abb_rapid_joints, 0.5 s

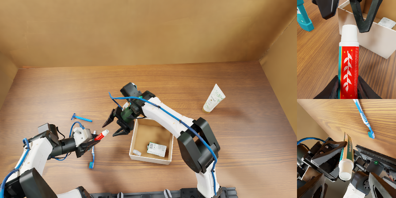R joints 40 119 94 -46 -55 68, 270 142 164, -35 77 -54, -47 -64 -61, 57. L joints 26 84 42 -54 59 97, 244 208 123, 34 -79 -51, -91 -40 1, 22. Camera 26 -2 854, 49 -3 -87, -5 -100 1
T_ROB_R: MoveAbsJ [39.5,118.6,94.2,-45.7,-54.9,67.5], vmax, fine, tool0;
T_ROB_R: g_MoveTo 57.3;
T_ROB_L: MoveAbsJ [26.2,84.1,42.3,-53.6,59.0,96.5], vmax, fine, tool0;
T_ROB_L: g_MoveTo 22.2;

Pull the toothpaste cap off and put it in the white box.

T_ROB_R: MoveAbsJ [41.3,118.6,92.9,-41.9,-53.0,70.5], vmax, fine, tool0;
T_ROB_R: g_MoveTo 57.8;
T_ROB_L: MoveAbsJ [26.3,84.1,41.9,-53.2,58.8,96.4], vmax, fine, tool0;
T_ROB_L: g_MoveTo 9.0;
